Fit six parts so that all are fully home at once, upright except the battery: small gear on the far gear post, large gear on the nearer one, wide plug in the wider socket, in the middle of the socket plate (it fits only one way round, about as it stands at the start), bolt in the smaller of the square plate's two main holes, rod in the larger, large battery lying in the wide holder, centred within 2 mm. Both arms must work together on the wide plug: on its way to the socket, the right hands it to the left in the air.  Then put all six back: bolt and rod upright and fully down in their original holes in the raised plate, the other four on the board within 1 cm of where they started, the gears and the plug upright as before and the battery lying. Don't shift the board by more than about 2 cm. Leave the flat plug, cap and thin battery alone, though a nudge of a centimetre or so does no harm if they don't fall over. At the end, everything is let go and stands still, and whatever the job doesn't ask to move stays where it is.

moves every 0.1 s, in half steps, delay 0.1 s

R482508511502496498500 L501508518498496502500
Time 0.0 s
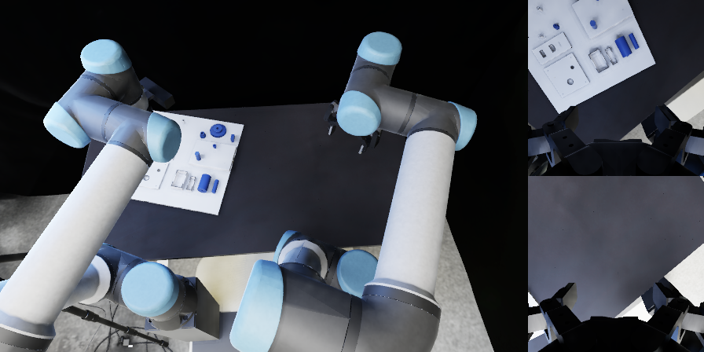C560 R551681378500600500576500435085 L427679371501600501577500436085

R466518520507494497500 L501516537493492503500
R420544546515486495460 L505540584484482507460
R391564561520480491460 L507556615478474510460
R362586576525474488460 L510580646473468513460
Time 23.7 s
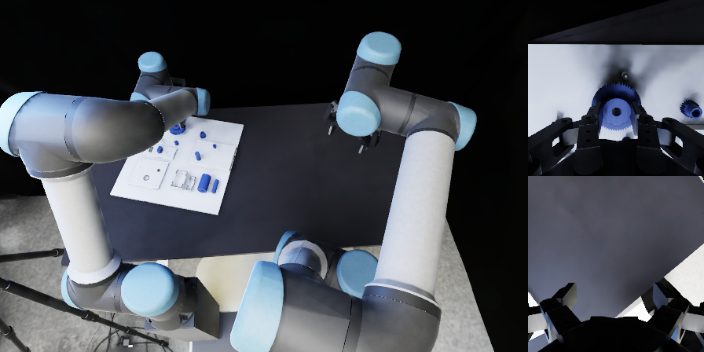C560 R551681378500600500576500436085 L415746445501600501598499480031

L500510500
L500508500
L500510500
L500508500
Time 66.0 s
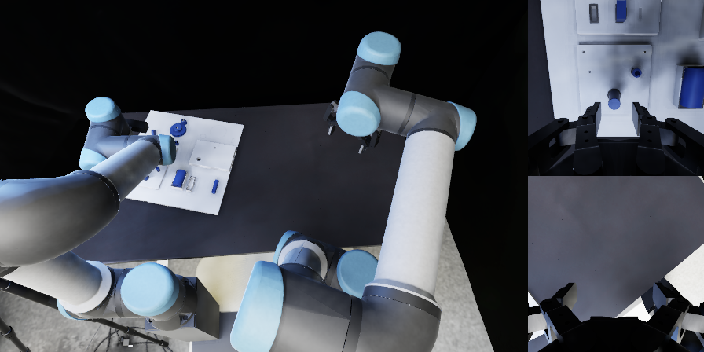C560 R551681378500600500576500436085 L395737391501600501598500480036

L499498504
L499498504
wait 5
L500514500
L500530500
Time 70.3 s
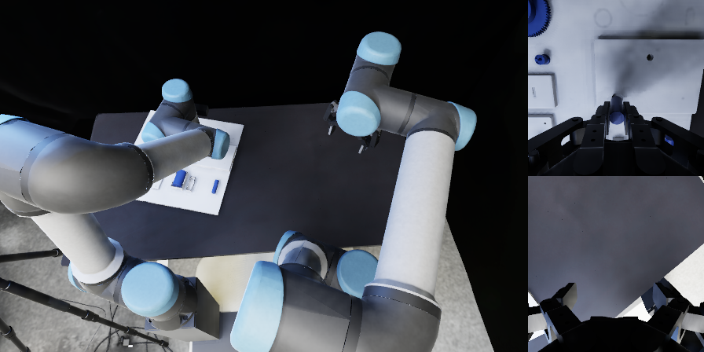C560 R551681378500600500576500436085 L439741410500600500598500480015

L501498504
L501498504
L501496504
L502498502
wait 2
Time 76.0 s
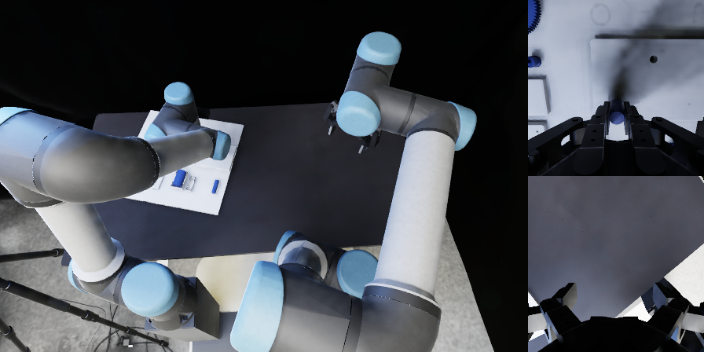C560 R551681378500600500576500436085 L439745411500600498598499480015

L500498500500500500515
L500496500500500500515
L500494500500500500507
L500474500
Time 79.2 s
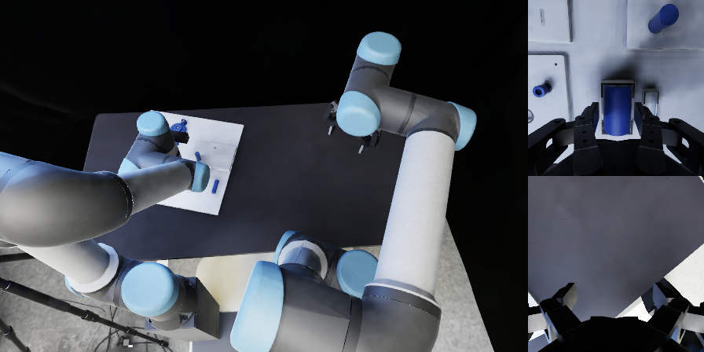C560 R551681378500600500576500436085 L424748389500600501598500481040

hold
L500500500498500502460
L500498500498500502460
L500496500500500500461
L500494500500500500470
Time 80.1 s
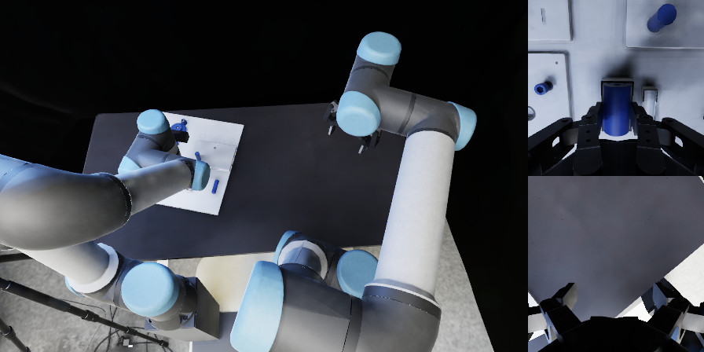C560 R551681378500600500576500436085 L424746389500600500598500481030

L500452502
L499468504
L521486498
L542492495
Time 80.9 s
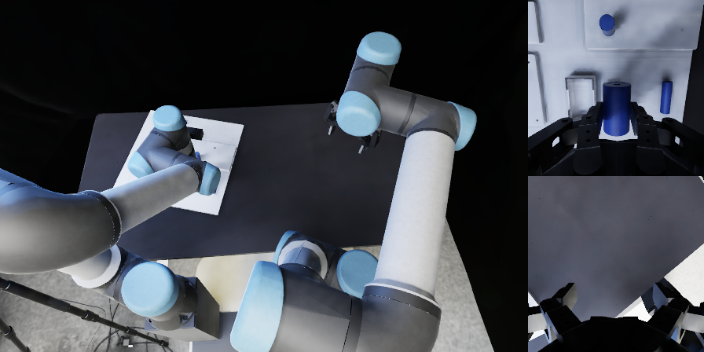C560 R551681378500600500576500436085 L442740385500600501598500480030

L534532494
L515534497
L500524500
L498514500
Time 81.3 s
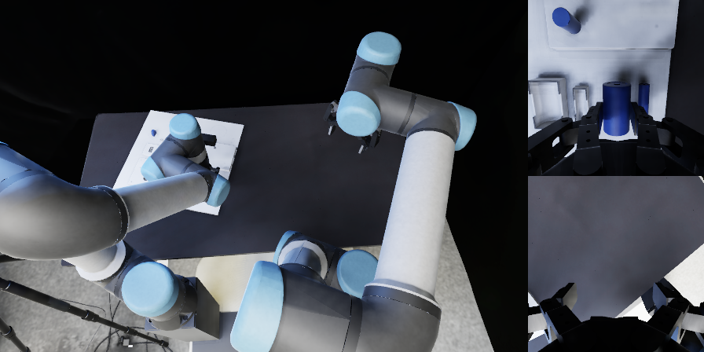C560 R551681378500600500576500436085 L446746384500600501598500480030

hold
hold
hold
hold
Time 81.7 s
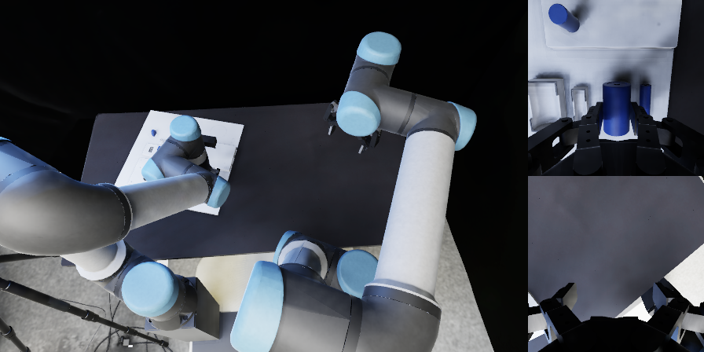C560 R551681378500600500576500436085 L446747385500600501598500480030

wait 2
L500504500
L500506500
L500506500
L500504500
L500502500500500500517
L500502500500500500517
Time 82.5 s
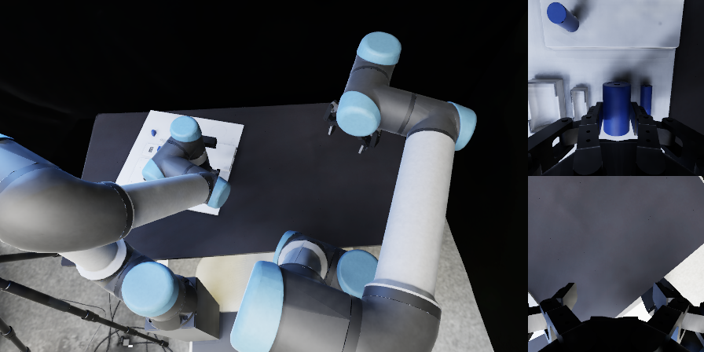C560 R551681378500600500576500436085 L446748385500600501598500480030

L500500500500500500517
L500500500500500500510
L500494500
L500486500
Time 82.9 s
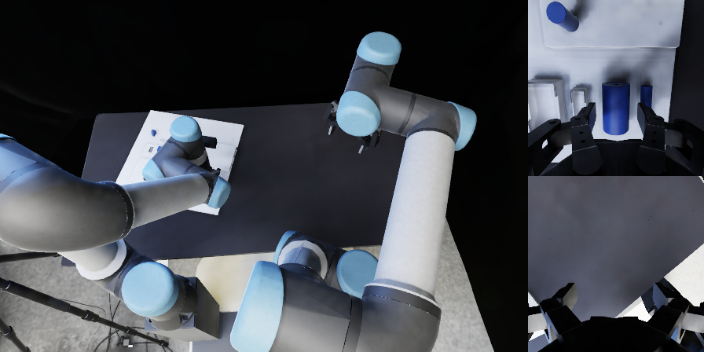C560 R551681378500600500576500436085 L446748384500600501598500480047

L500470500
L500456502
L475462512
L449474521
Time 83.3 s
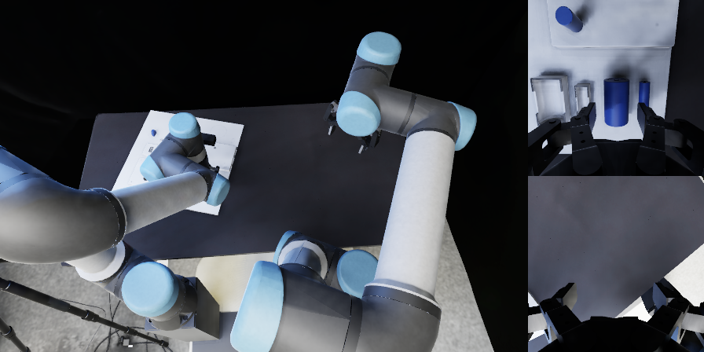C560 R551681378500600500576500436085 L445742384500600501598500480047

L404490537500500500486
L380492545500500500486
L358500551500500500487
L356502553
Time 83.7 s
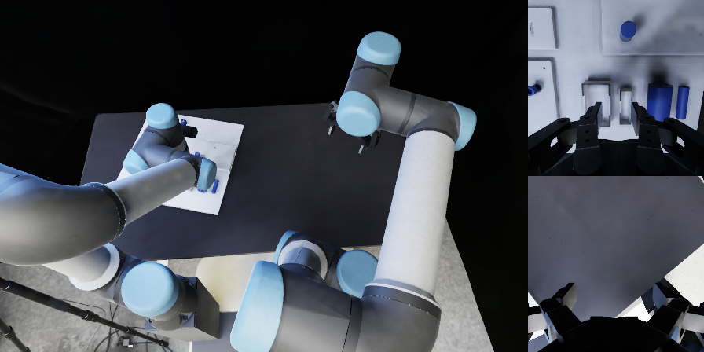C560 R551681378500600500576500436085 L425741392500600501598501480033

L373506548
L393506541
L438504525
L467502514
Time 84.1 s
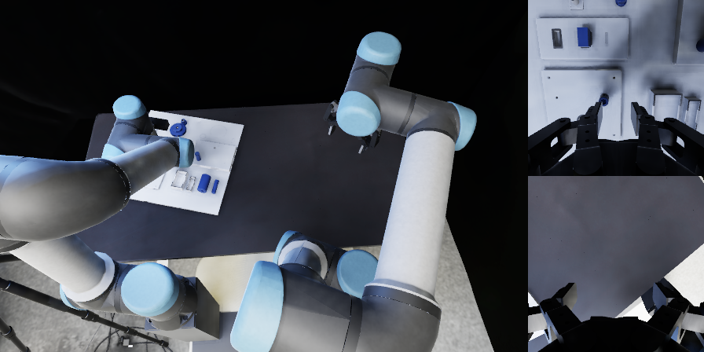C560 R551681378500600500576500436085 L405742399499600500598501480033

L495500505
L497500504
L501498504
L501498504
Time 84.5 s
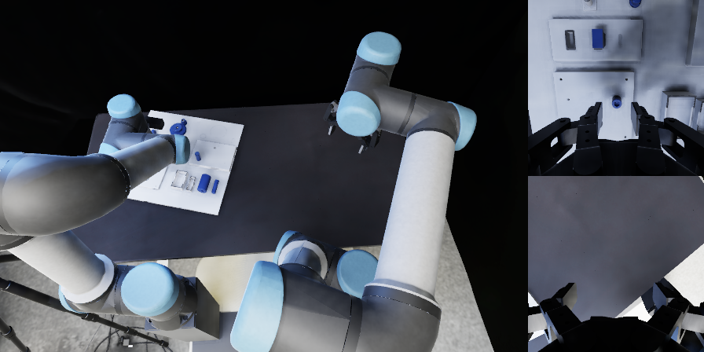C560 R551681378500600500576500436085 L404742399500600501598501480033

hold
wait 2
L500508500
L500518500
L500528500
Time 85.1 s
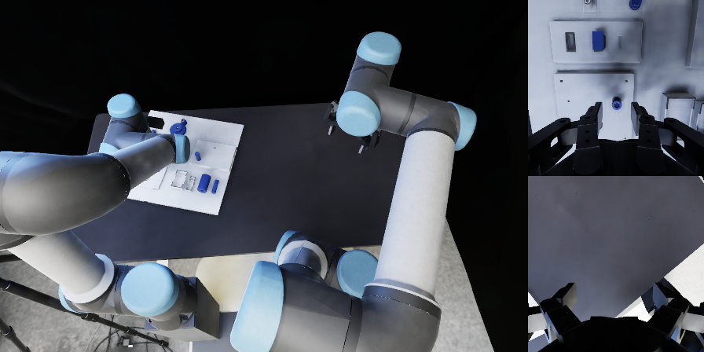C560 R551681378500600500576500436085 L404743399500600501598501480033

L500530500
L500522498498500500493
L501514496498500500493
L501508496498500500487
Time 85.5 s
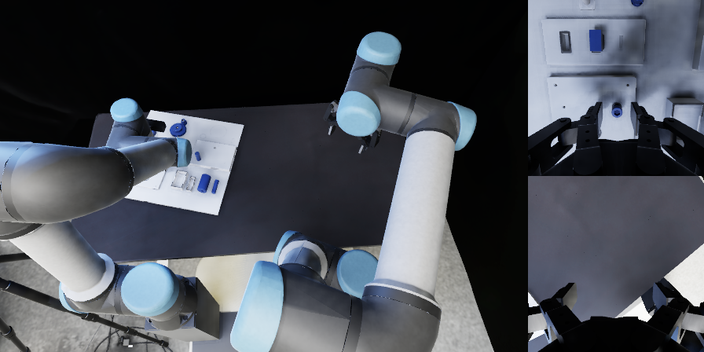C560 R551681378500600500576500436085 L404747400500600501598500480026

L500506498500500500493
L498502498500500500494
L498500498
hold
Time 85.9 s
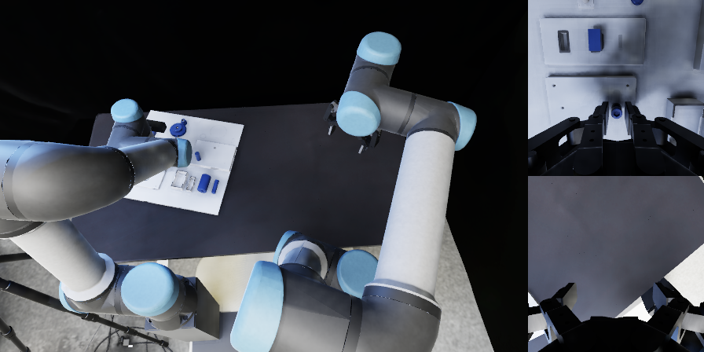C560 R551681378500600500576500436085 L404748400500600501598500480019

hold
hold
L500500500500500500480
L500498500500500500480
L500496500500500500482
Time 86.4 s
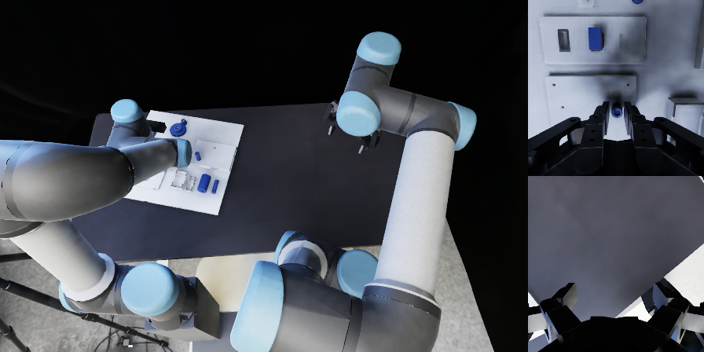C560 R551681378500600500576500436085 L404748400500600500598500480011

L500494500500500500488
L500490502500500500488
L500486502500500500488
L500464500
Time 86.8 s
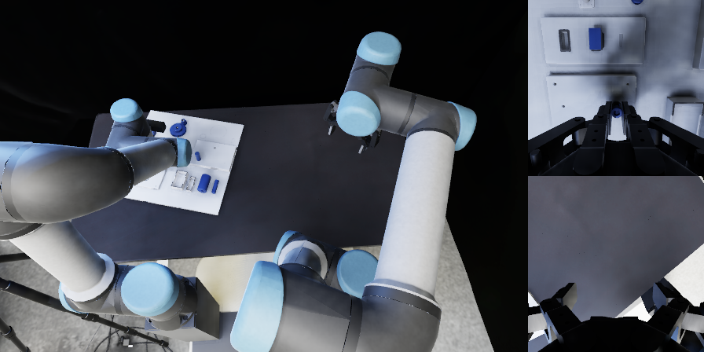C560 R551681378500600500576500436085 L404746399500600500598500480011

L500442500
L506438503
L509448508
L539472521
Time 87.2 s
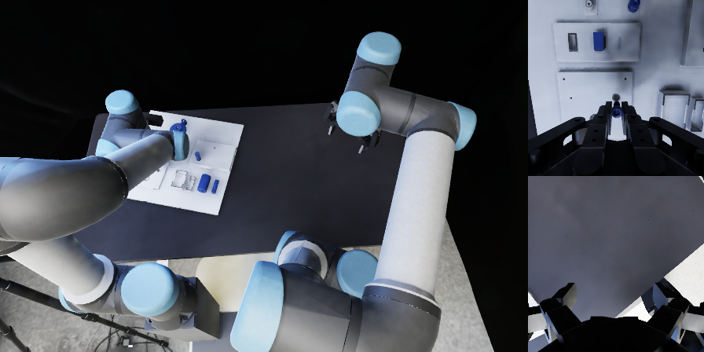C560 R551681378500600500576500436085 L405738399500600500598500480011

L565486534
L606498554
L625500563
L638502568
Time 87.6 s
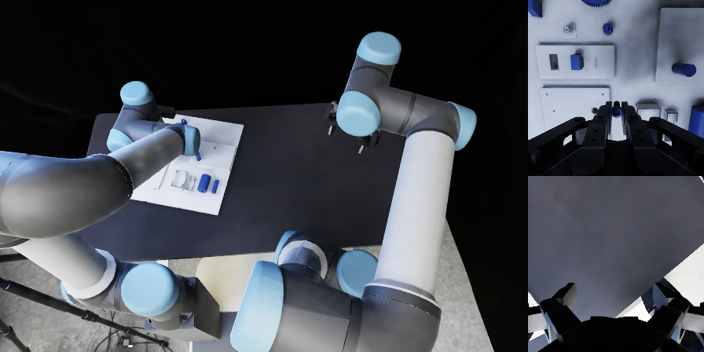C560 R551681378500600500576500436085 L421736407500600500598500480011

L638506566
L630516565
L627524564
L593530548
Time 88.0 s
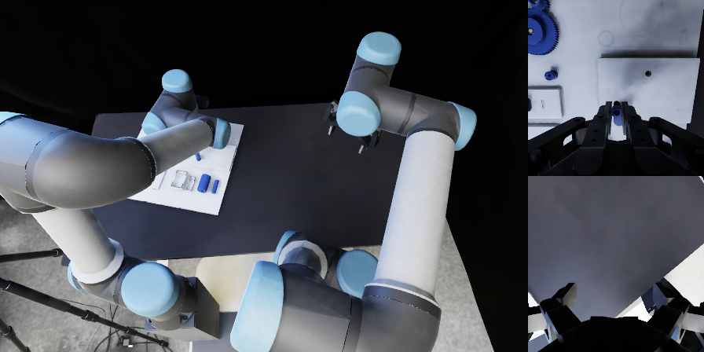C560 R551681378500600500576500436085 L444738419500600500598500480011

L567530533
L528522515
L513512508
L501504504
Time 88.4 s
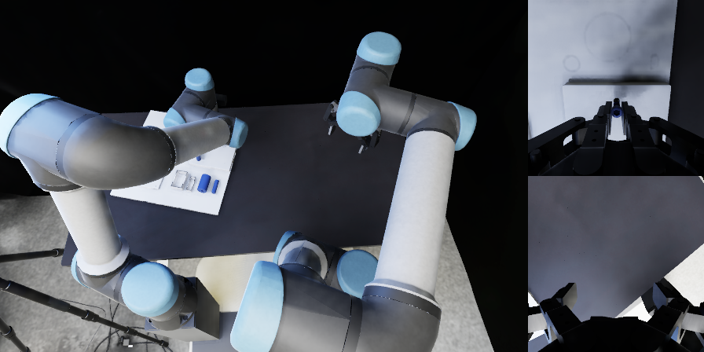C560 R551681378500600500576500436085 L452742423500600500598500480011

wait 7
L500500498
L500500498498500502490
hold
hold
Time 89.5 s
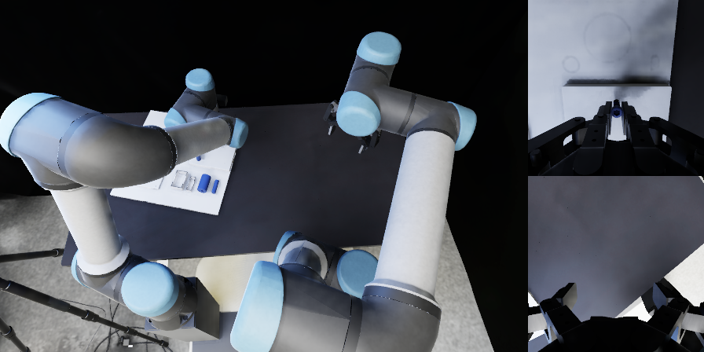C560 R551681378500600500576500436085 L453742423499600500598501480011

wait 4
L500502498
L500504500
hold
hold
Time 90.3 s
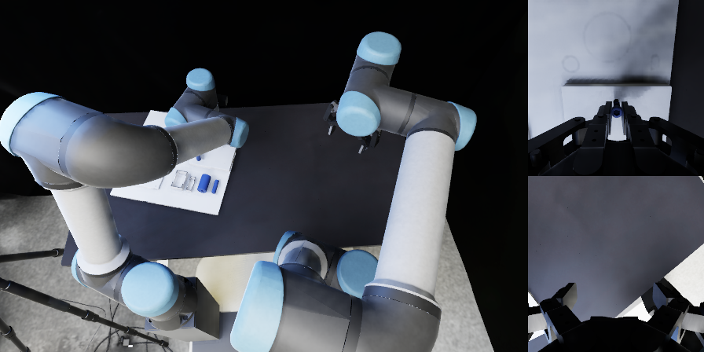C560 R551681378500600500576500436085 L453743423499600499598501480011

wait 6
L500502500
L500506500
L500508500
L500510500
L498508498
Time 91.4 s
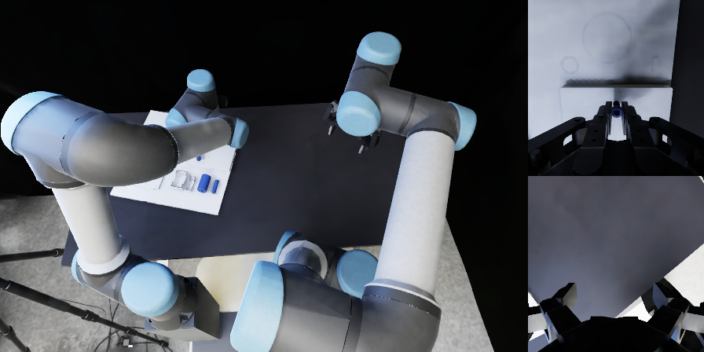C560 R551681378500600500576500436085 L453744423499600500598501480011

L498510498
L498512498
L499516496
L500500500500500500490
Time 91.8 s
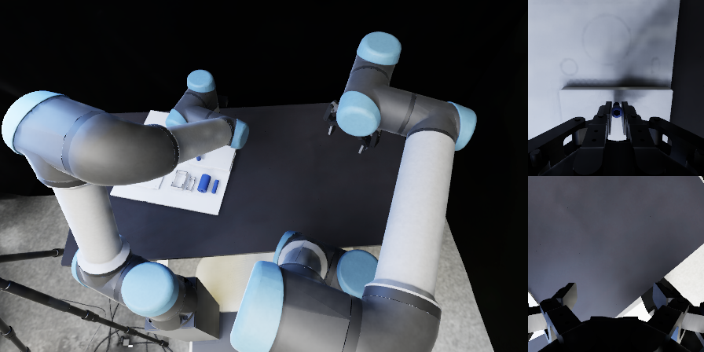C560 R551681378500600500576500436085 L453744424500600501598500480011

L500500500
L499492496
L497496493
L497494495
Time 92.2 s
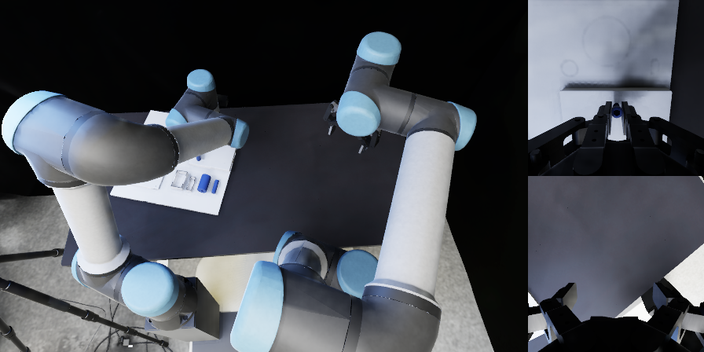C560 R551681378500600500576500436085 L453743424500600501598500480011

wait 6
L500494500
L500492500
L500494500
hold
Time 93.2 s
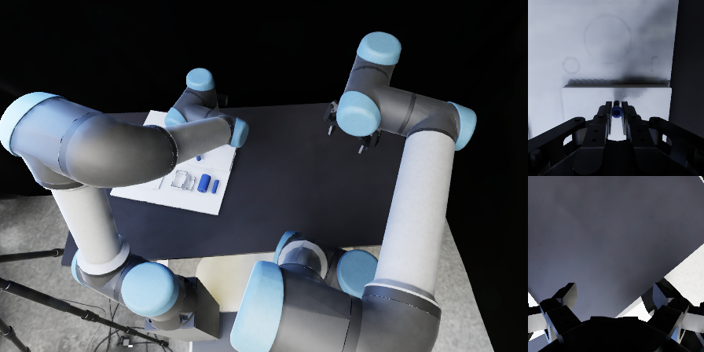C560 R551681378500600500576500436085 L453742423499600500598501480011

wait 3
L500500500511500496490
L498502498520500491490
L499502496518500493490
L500502498509500498490
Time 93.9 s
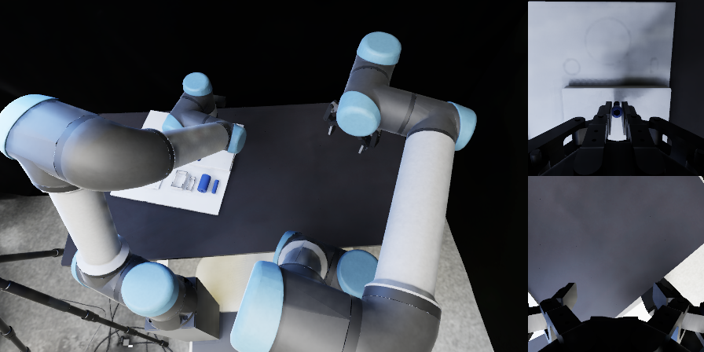C560 R551681378500600500576500436085 L452743423503600509598499480011

hold
hold
hold
hold
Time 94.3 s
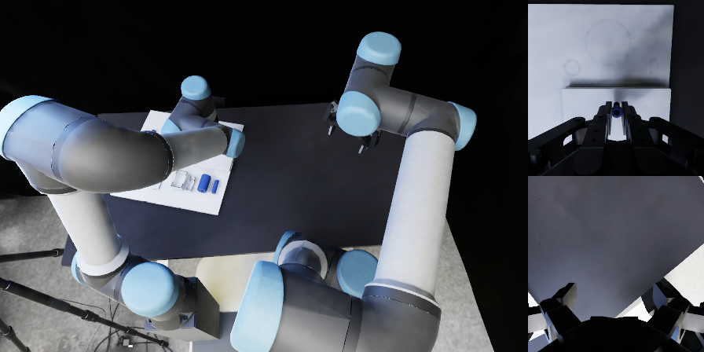C560 R551681378500600500576500436085 L452743423503600509598499480011

hold
hold
L500500500498500500490
L500500500496500499490
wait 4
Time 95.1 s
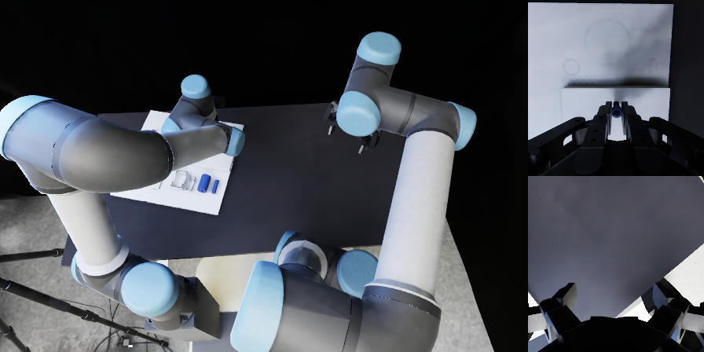C560 R551681378500600500576500436085 L452743423503600508598499480011

hold
hold
L500502500
L500504500
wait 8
L500504500
L500506500
L500510500
L500510500
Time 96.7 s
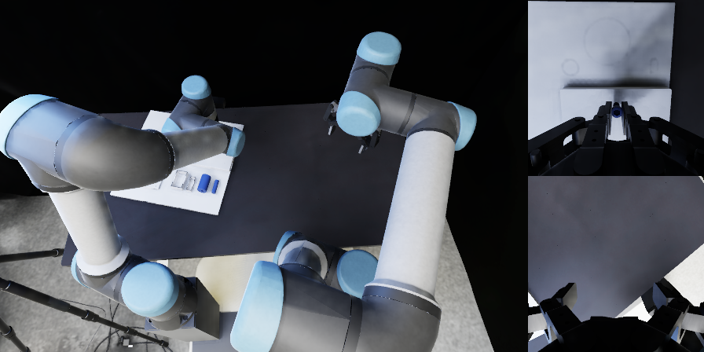C560 R551681378500600500576500436085 L453744423503600508598498480011

L500510500
L500500500
L500500500
L500492500
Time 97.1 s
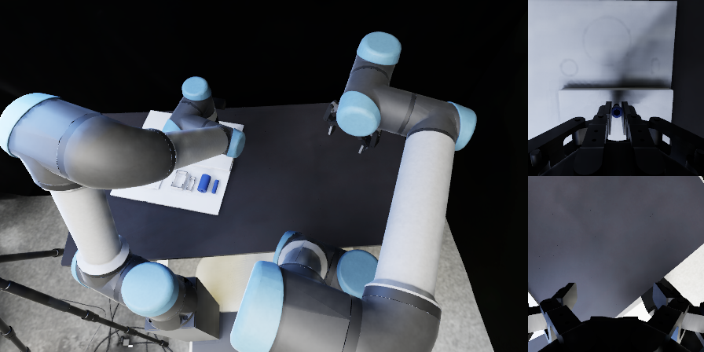C560 R551681378500600500576500436085 L453745423503600507598498480011

L500496500
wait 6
L500494500
L500488500
L500486500
L500490500
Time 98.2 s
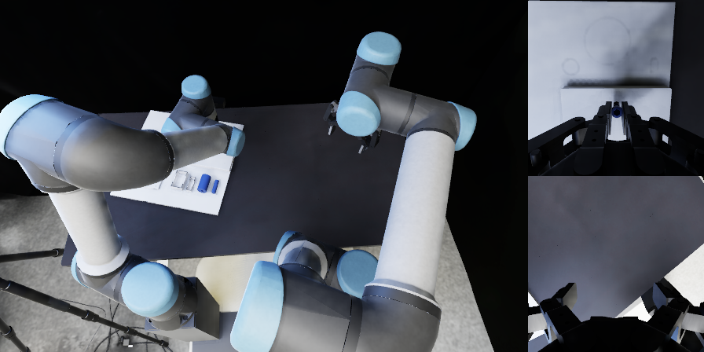C560 R551681378500600500576500436085 L452743423503600507598498480011

L500496502
hold
hold
hold
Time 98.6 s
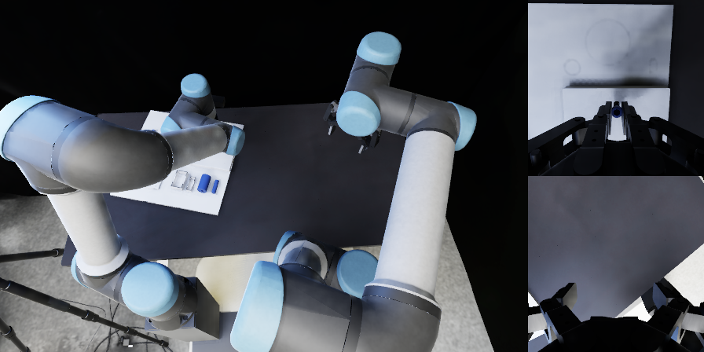C560 R551681378500600500576500436085 L452742423503600508598498480011

hold
L500500498502500500490
L500500498504500499490
hold
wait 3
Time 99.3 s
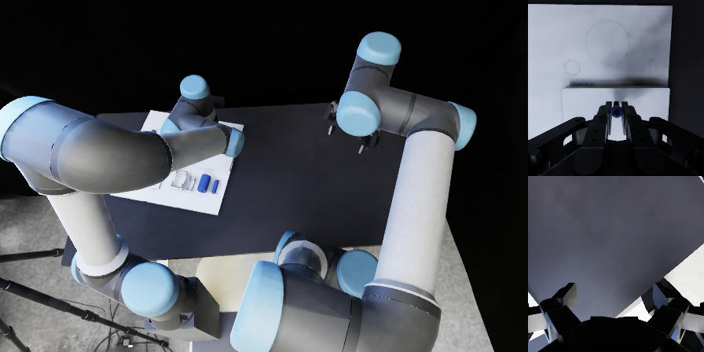C560 R551681378500600500576500436085 L452742423504600509598498480011

hold
hold
L500502500
L500504500
hold
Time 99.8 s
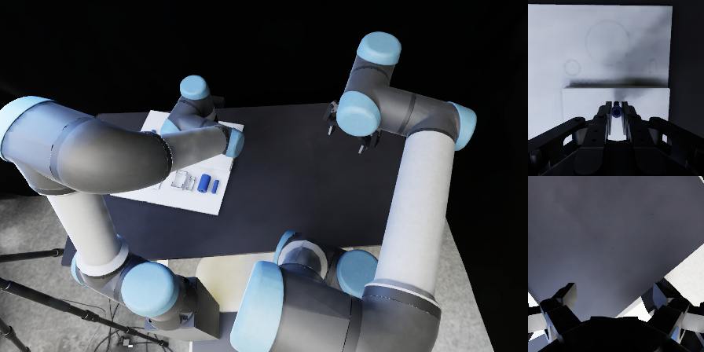C560 R551681378500600500576500436085 L452742423504599510598498480011

hold
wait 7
L500500500500500498490
hold
hold
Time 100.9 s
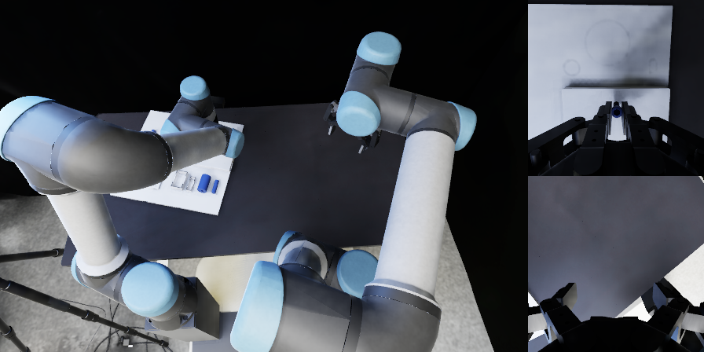C560 R551681378500600500576500436085 L452743423504599510598498480011

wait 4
L500502500
L500504500
hold
hold
